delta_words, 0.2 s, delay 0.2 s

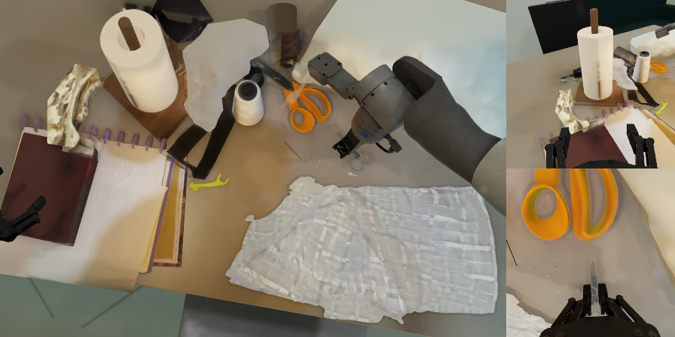R 175 990 259, -2 100 1, 80 1 60, 9. L -343 821 152, 54 26 80, 83 2 -56, 72. Camera 999, 0 98 22, 100 0 0

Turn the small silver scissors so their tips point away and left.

R up 12 near 1 tipaway 0 open 24
